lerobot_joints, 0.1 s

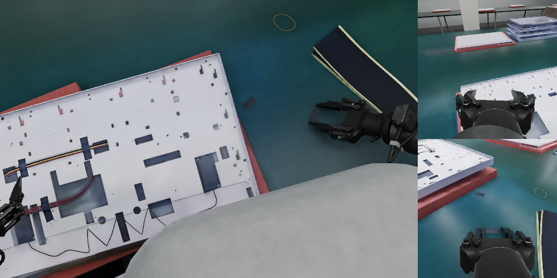R joints 76 -58 -125 101 6 -3 -58, 293 -313 10, 49 56 -66, 76 -65 1, 44. L joints 115 -69 -73 -136 -24 33 32, 303 334 214, 80 -22 -56, -27 -96 0, 89. Camera 110 -7 1065, 18 -5 -98, -28 -96 0
{"right_j1.pos": 76.3, "right_j2.pos": -57.8, "right_j3.pos": -124.6, "right_j4.pos": 100.7, "right_j5.pos": 6.2, "right_j6.pos": -2.8, "right_j7.pos": -57.6, "right_grip.pos": 49, "left_j1.pos": 115.5, "left_j2.pos": -69.0, "left_j3.pos": -73.1, "left_j4.pos": -135.9, "left_j5.pos": -24.5, "left_j6.pos": 32.9, "left_j7.pos": 32.5, "left_grip.pos": 100}

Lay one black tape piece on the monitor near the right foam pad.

{"right_j1.pos": 76.2, "right_j2.pos": -58.0, "right_j3.pos": -124.7, "right_j4.pos": 100.2, "right_j5.pos": 6.1, "right_j6.pos": -2.8, "right_j7.pos": -57.4, "right_grip.pos": 36, "left_j1.pos": 115.5, "left_j2.pos": -69.0, "left_j3.pos": -73.1, "left_j4.pos": -135.9, "left_j5.pos": -24.5, "left_j6.pos": 32.9, "left_j7.pos": 32.5, "left_grip.pos": 100}
